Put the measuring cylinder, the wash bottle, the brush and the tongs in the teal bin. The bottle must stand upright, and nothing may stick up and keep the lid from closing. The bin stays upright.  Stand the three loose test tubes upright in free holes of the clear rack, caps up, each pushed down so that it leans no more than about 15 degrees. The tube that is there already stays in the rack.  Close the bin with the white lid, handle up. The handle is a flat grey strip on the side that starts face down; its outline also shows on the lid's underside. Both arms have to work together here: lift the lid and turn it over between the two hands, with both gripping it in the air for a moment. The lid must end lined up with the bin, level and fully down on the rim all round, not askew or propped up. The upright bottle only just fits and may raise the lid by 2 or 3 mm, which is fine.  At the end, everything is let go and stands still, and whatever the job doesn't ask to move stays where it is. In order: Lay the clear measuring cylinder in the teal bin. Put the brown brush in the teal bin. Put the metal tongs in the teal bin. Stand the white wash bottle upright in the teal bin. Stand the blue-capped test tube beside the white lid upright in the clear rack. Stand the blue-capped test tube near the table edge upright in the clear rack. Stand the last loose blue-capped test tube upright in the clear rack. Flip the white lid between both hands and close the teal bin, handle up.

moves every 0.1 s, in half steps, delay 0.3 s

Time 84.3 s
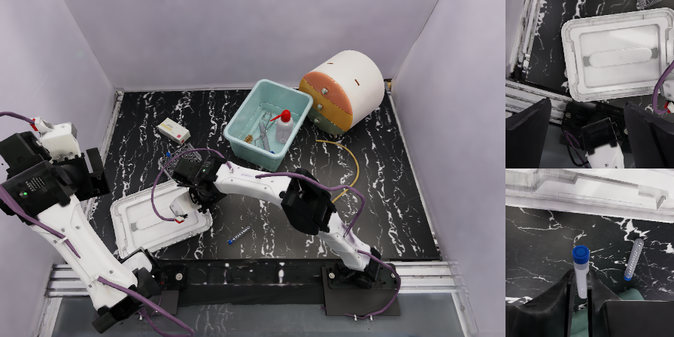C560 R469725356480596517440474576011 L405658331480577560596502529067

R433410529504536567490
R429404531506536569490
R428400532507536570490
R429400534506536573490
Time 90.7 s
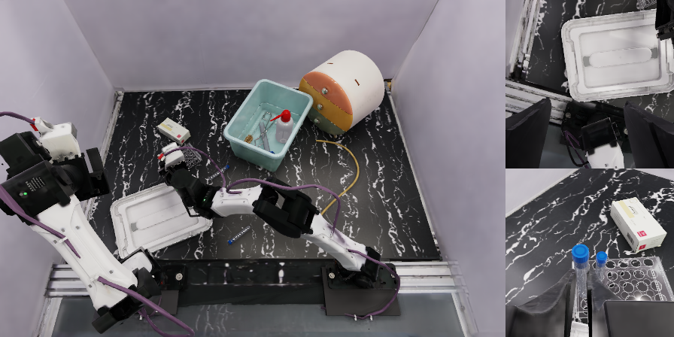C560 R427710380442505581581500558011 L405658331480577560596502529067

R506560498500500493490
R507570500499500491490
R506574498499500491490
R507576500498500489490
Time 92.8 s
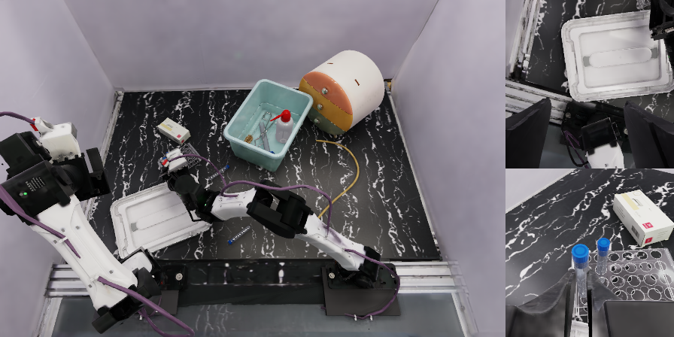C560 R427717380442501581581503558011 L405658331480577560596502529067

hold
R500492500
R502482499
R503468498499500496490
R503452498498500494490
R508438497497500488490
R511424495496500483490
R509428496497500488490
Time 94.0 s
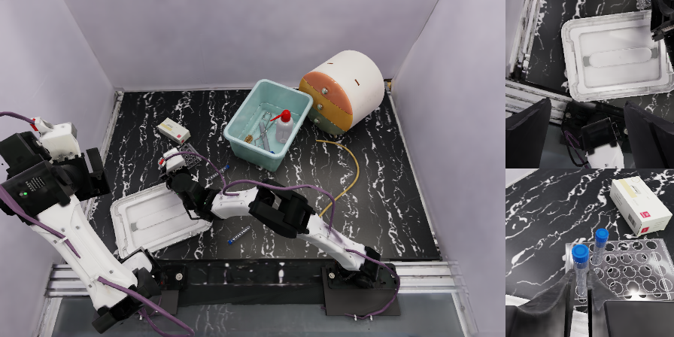C560 R428719380442510581581496558011 L405658331480577560596502529067

R498438501506500513490
R496438501506498513490
R494438499506498513490
R496438501506498513490
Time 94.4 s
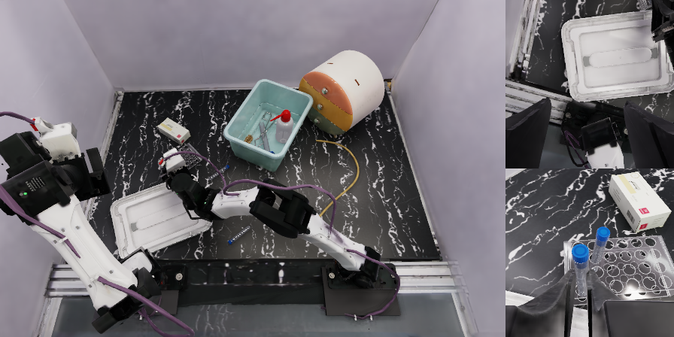C560 R429720380443512581581495558011 L405658331480577560596502529067

R494438499506498513490
R494438499506498513490
R493436500507498514490
R493436500507498514490
R494438499506498513490
R494442499506498513490
R496448501505500511490
R496458501504500509490
R497478499
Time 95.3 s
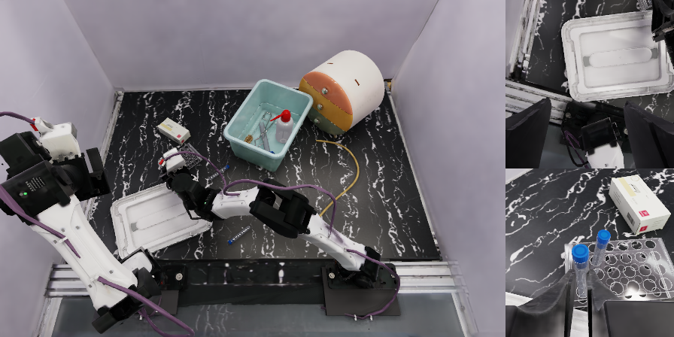C560 R429718380442510581581496558011 L405658331480577560596502529067

R498496501
R500506500
R501508502
R501508502
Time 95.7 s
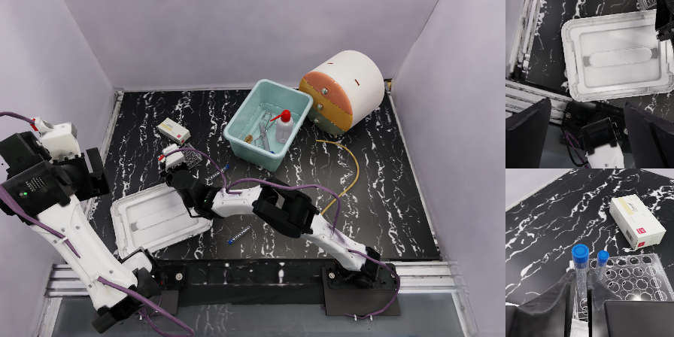C560 R428711380442505581581499559011 L405658331480577560596502529067

R500508500
R500508500
R500508500
R500508500
R500508500
R500506500
R501506502
R501506502
R501506502
R500504500
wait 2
R503508501
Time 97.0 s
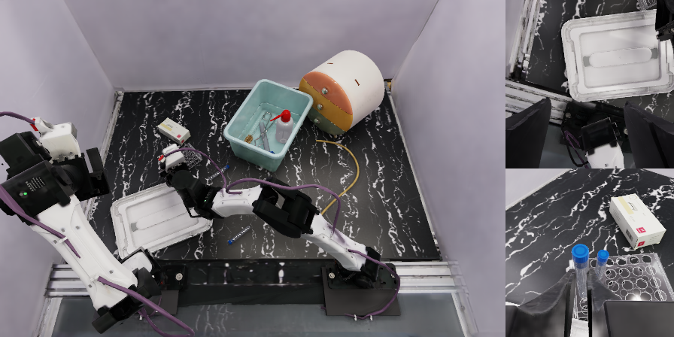C560 R428712380442506581581498559011 L405658331480577560596502529067

R506512498
R508516497
R507522496
R508528497
R508528497
R507530500
R506534498
R506538498
R506544498
R506548498
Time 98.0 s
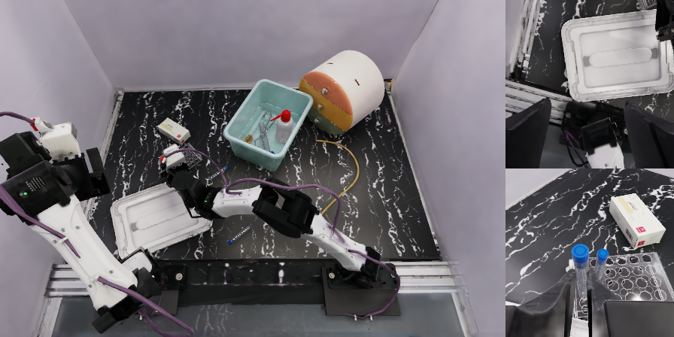C560 R428712380442505581581499559011 L405658331480577560596502529067

R506554498
R506558498
R507560500
R507558500
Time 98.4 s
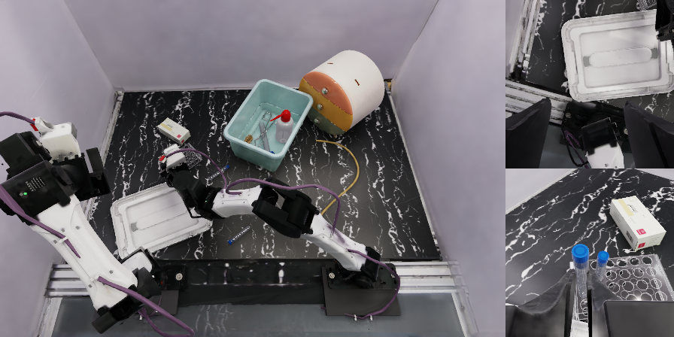C560 R428712380442504581581499559011 L405658331480577560596502529067

R507558500
R506558498
R506556498
R506556498
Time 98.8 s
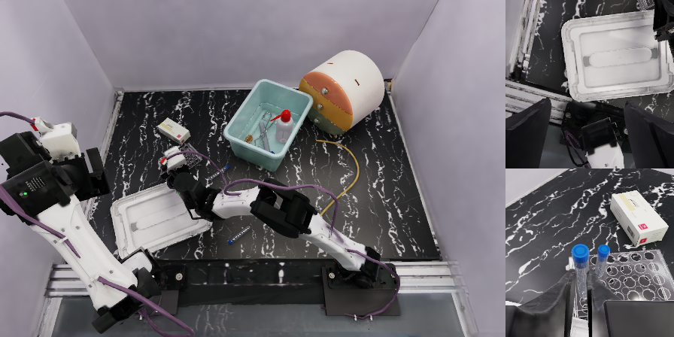C560 R428715380442505581581499559011 L405658331480577560596502529067

R506556498
R507560500
R508558497
R509558499497500495490
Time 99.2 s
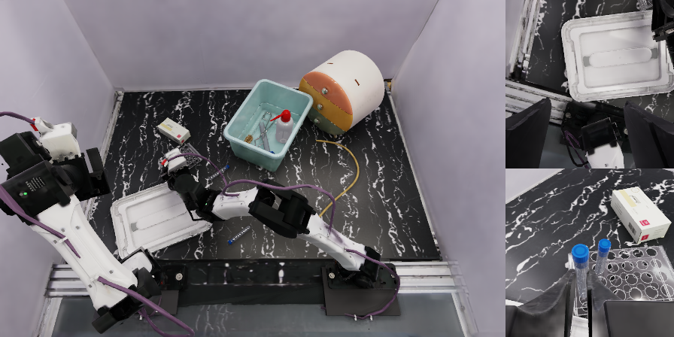C560 R428716380442504581581499559011 L405658331480577560596502529067

R508558497496500493490
R509560499494500492490
R509560496496500491490
R509558496496500491490
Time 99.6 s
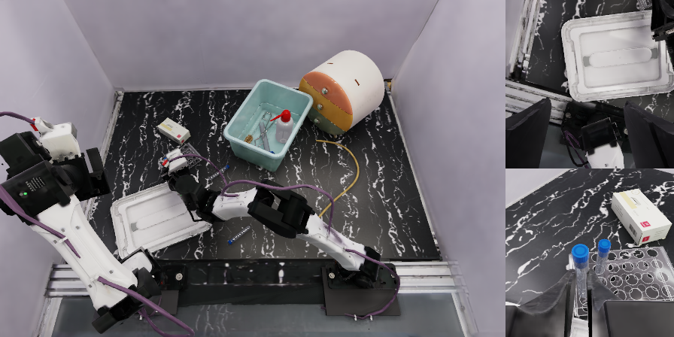C560 R428716380442502581581501558011 L405658331480577560596502529067

R508558494496500491490
R500500500500500500490
R500500500500500500490
R500498500
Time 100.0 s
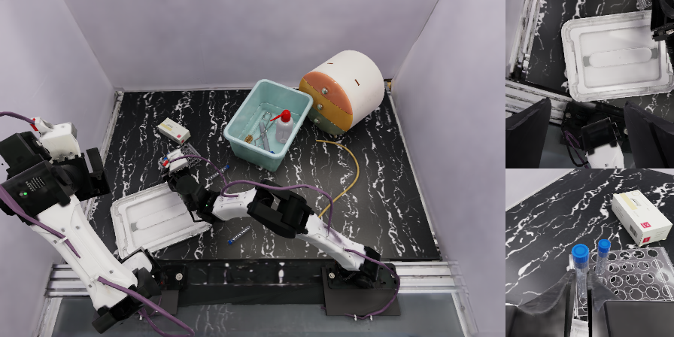C560 R427717380442500581581502558011 L405658331480577560596502529067

hold
R502490499
R502482499
R503468498498500497490
R506454498498500494490
R508440497495500489490
R512428497494500485490
R509432496495500489490
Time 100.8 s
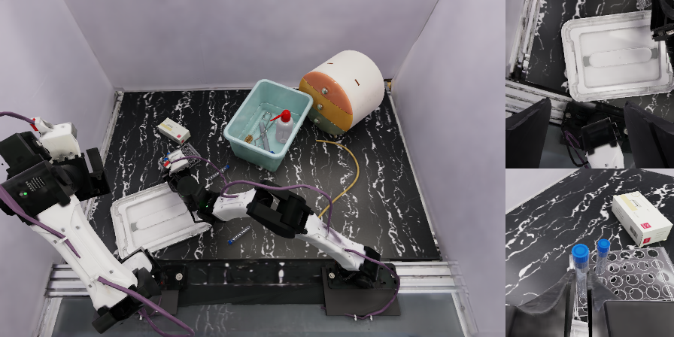C560 R427717380442499581581502558011 L405658331480577560596502529067

R503420498
R499420498502500511490
R497426499505500514490
R496424501506500515490
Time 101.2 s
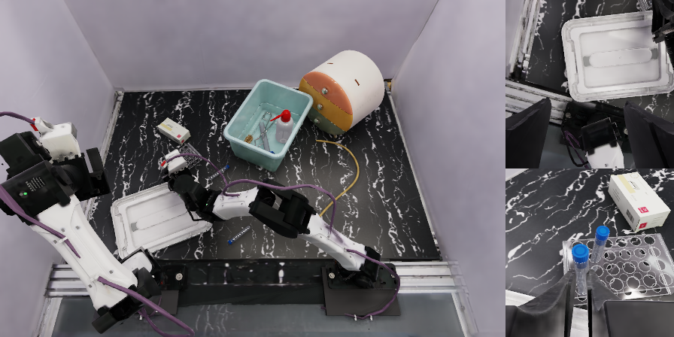C560 R429720379442511581581495558011 L405658331480577560596502529067

R496428501506500515490
R494432502507500517490
R494432502507500517490
R494430502507500517490
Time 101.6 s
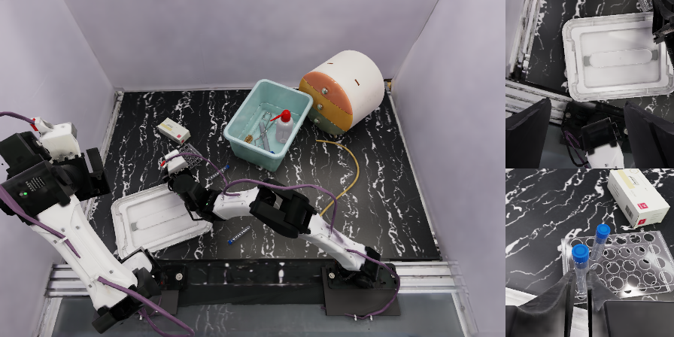C560 R430721379443513581581494558011 L405658331480577560596502529067

R494430502507500517490
R494430502507500517490
R494430502507500517490
R492428503507500517490
R492430503506500515490
R494434502505500514490
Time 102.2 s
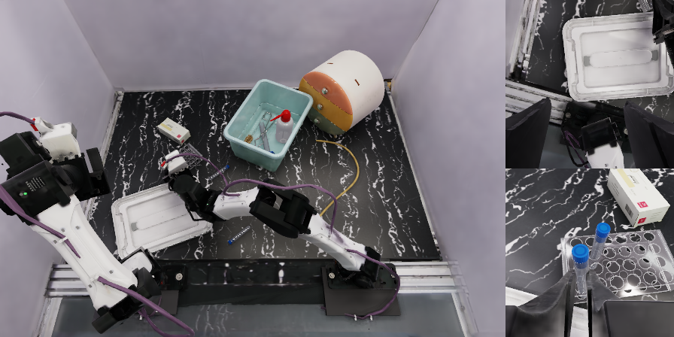C560 R430721379443513581581494558011 L405658331480577560596502529067

R494440502505500514490
R496450501505500511490
R496472501502500506490
hold
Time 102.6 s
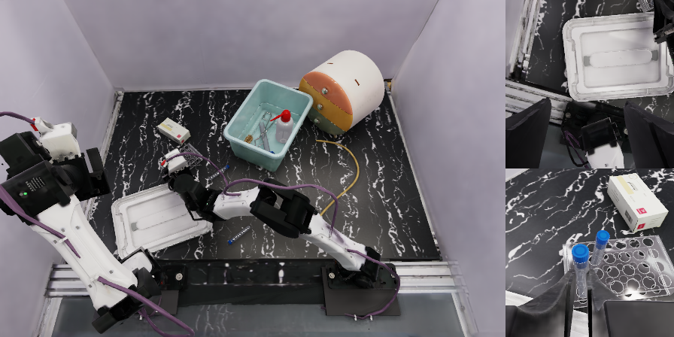C560 R430718379442510581581496558011 L405658331480577560596502529067

R500512500
R500514500
R500514500
R500514500
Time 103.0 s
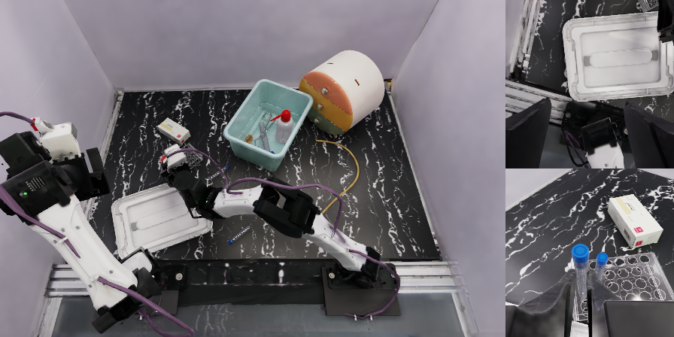C560 R429711379442505581581499558011 L405658331480577560596502529067

R500512500
R498512501
R498508501
R498506501
R500510500
R500510500
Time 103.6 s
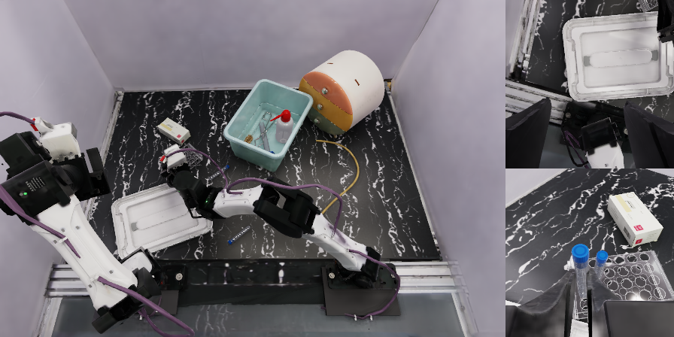C560 R429712379442506581581498558011 L405658331480577560596502529067

R500510500
R500510500
R500510500
R501510502
R505512497
R507516493
R509520489500500500490
R514524488
R512524489
R508520490
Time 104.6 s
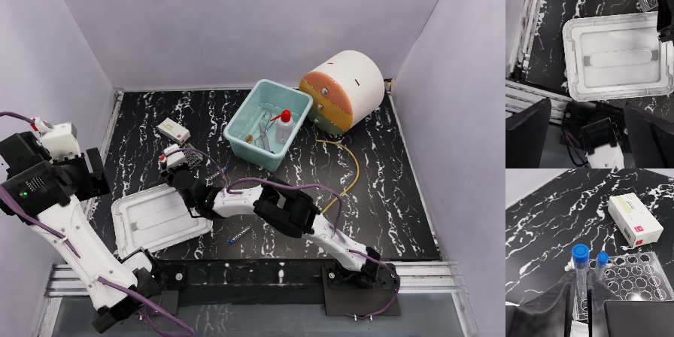C560 R429712379442506581581498558011 L405658331480577560596502529067

R504516492
R504520492
R504526492
R504532492
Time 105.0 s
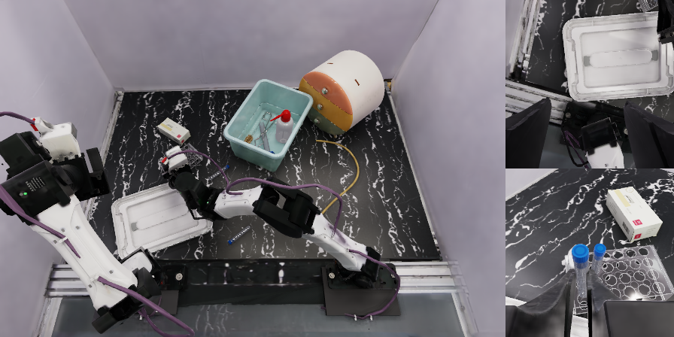C560 R430714379442507581581498558011 L405658331480577560596502529067

R506538491
R506538491
R506536491
R503534491
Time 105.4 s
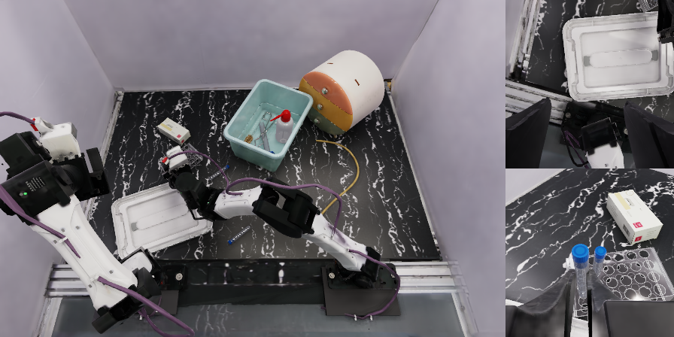C560 R430713379442505581581499558011 L405658331480577560596502529067

R504536492
R504540492
R504538492
R504538492
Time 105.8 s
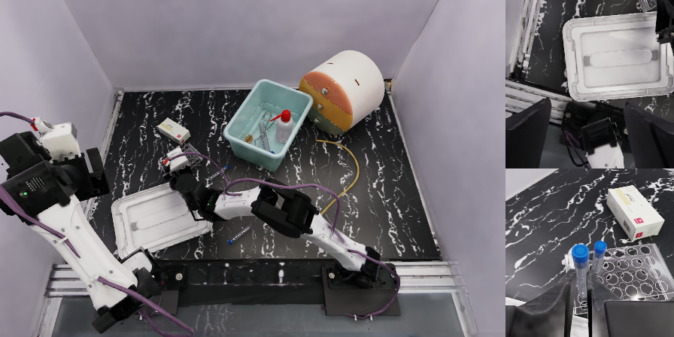C560 R430716379442506581582499558011 L405658331480577560596502529067

R505538494
R505536494
R504538495
R504538495
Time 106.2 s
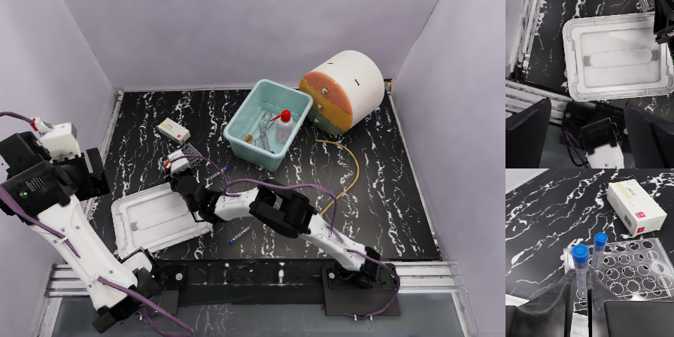C560 R430719379442506581582499558011 L405658331480577560596502529067

R504534495
R504526495
R504518495
R504512495
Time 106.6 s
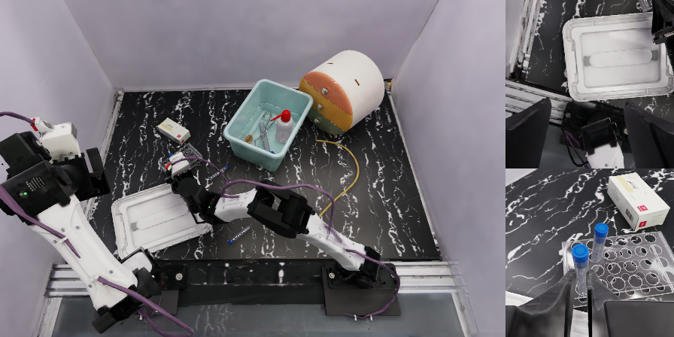C560 R430722379442506581582498558011 L405658331480577560596502529067

R504512495
R504512495
R504514495
R504516495
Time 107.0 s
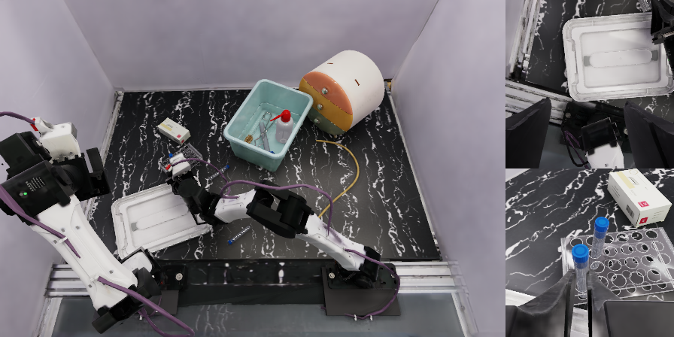C560 R430723379442506581582498558011 L405658331480577560596502529067

R504516495
R502512496
R501506497
hold
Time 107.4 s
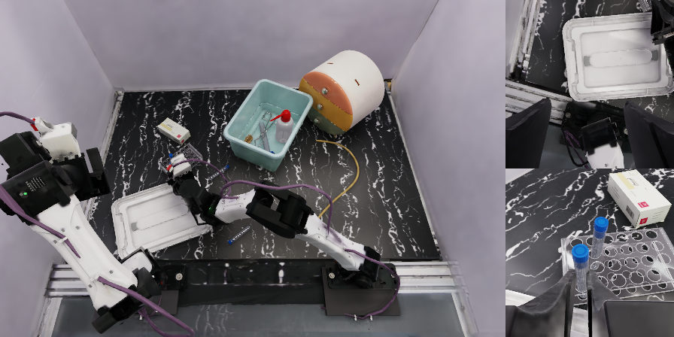C560 R430724379442505581582499558011 L405658331480577560596502529067

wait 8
R501502497502500499526
R501502497502500499526
R501502497502500499524
hold
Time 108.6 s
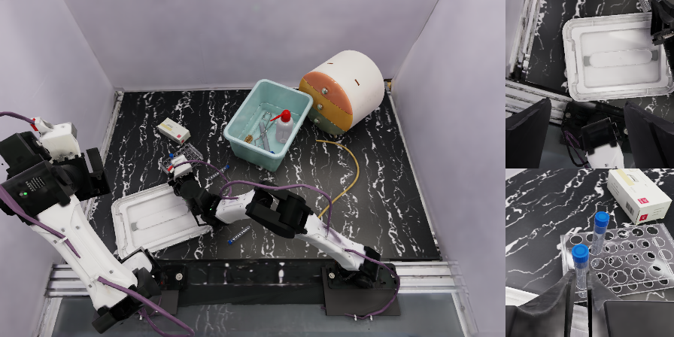C560 R431724379442506581582499558011 L405658331480577560596502529067

R497494499
R497492499
R497492499
R498492501
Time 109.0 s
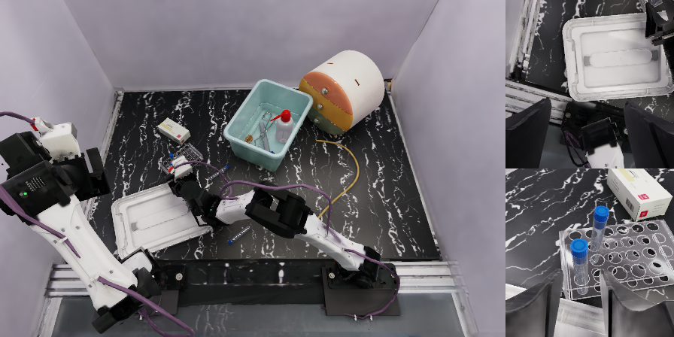C560 R431726379442506581582498558036 L405658331480577560596502529067

R498494501
R498480501
R500466500
R500444500
R500420500
R505402494498496497500
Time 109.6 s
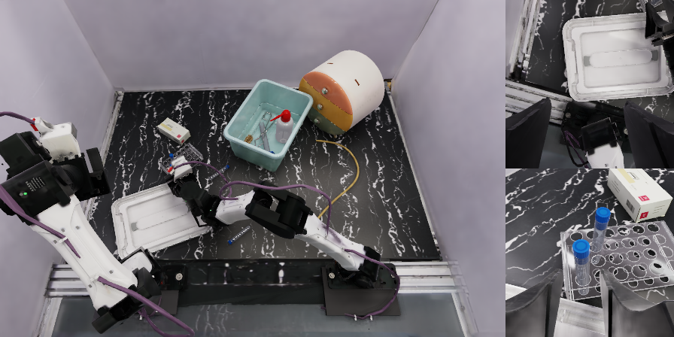C560 R431725379442506581582498558036 L405658331480577560596502529067

R509380489497494495500
R517388479496488491500
R521414471492482484500
R529456461488476475500
R533488456485472467500
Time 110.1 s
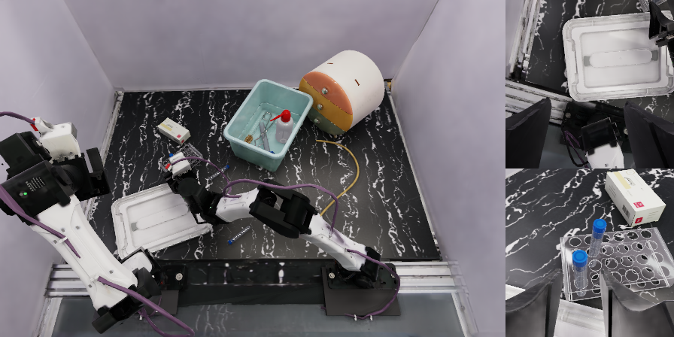C560 R432719378442509581581496558036 L405658331480577560596502529067

R540502451483468461500
R543500449482466459500
R547492449482464459500
R552490448482462459500
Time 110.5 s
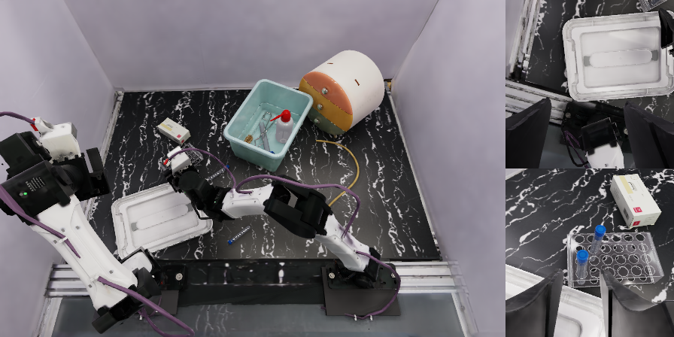C560 R436713373437518575575491565036 L405658331480577560596502529067

R555494446481462457500
R558504443480462456500
R564512445479464454500
R568518444477464452500
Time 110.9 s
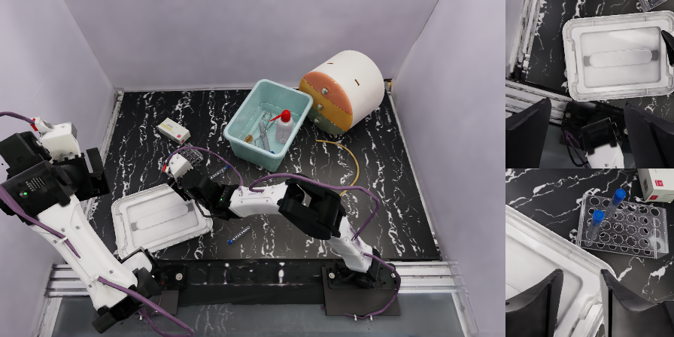C560 R441715364431537562561484578036 L405658331480577560596502529067

R571518444477464452500
R573514443476464454500
R571506444476464454500
R567494445478464457500
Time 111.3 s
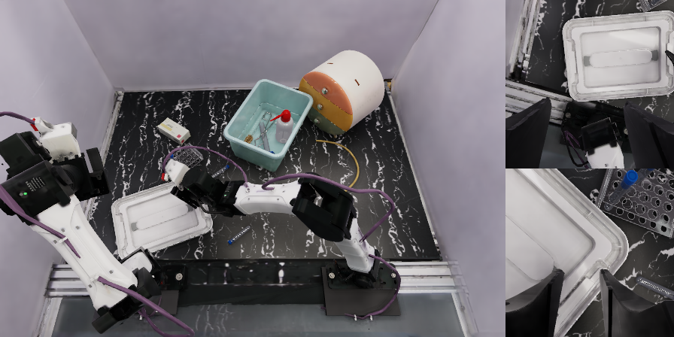C560 R447718355431556546543480588036 L405658331480577560596502529067

R563484447477464460500
R566482443477464460500
R569482441476464458500
R571484440476464458500
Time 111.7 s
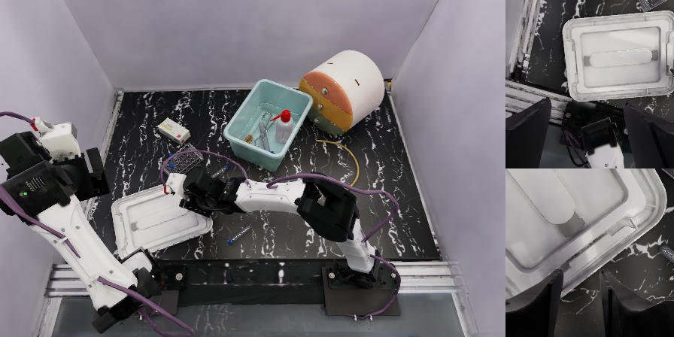C560 R456725347441575529523481596036 L405658331480577560596502529067

R573488441477466455500
R577496436476466454500
R579506432474464450500
R581516423471462447500
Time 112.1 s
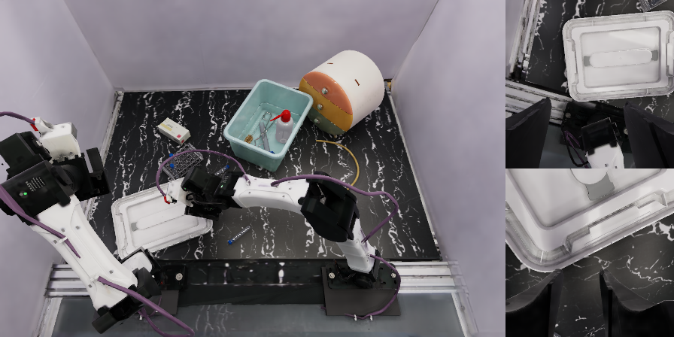C560 R463724341452587515505486599036 L405658331480577560596502529067

R568516437475472456500
R568512440476474458500
R562504446478478464500
R557498449479478466500
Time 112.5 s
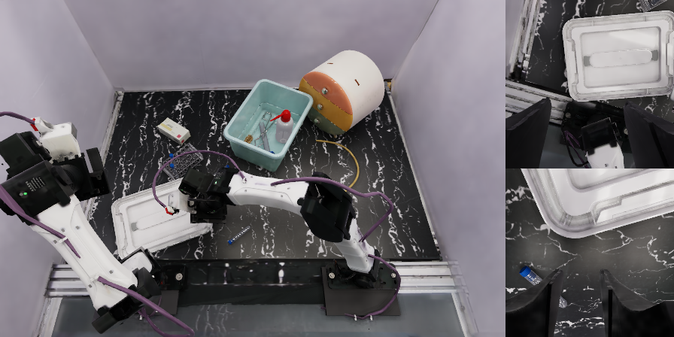C560 R470723335468595502487493599036 L405658331480577560596502529067

R548498457481484472500
R547498459482486474500
R543496464481488476500
R541494465483488478500
